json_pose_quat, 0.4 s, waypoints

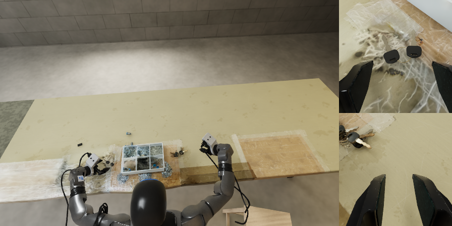R 374 -259 68, 52 53 -68, 71 -71 -1, 29. L 335 298 30, 55 -53 -64, -69 -73 0, 66. Camera -114 -61 963, 65 -2 -76, -7 -100 -3
{"right": {"position": [0.374, -0.259, 0.068], "rotation": [0.159, -0.847, -0.347, -0.369], "gripper": 0.029}, "left": {"position": [0.335, 0.298, 0.030], "rotation": [0.158, 0.842, -0.335, 0.393], "gripper": 0.066}}

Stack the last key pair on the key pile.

{"right": {"position": [0.374, -0.261, 0.070], "rotation": [0.156, -0.847, -0.346, -0.371]}, "left": {"position": [0.346, 0.285, 0.021], "rotation": [0.160, 0.841, -0.334, 0.395], "gripper": 0.067}}
